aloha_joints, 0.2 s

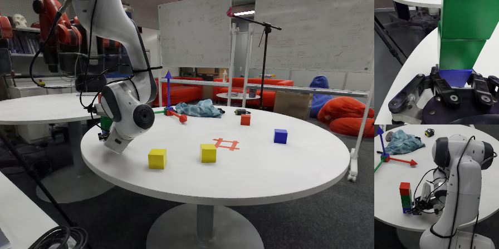R joints -21 35 17 -132 88 126 17, 493 165 29, 22 87 -44, 97 -26 -2, 50. Camera 25 -567 324, 77 57 -28, 59 -81 1
[-0.359, 0.609, 0.300, -2.297, 1.544, 2.205, 0.294, 0.56]

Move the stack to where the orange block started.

[-0.342, 0.622, 0.301, -2.287, 1.566, 2.238, 0.268, 0.11]
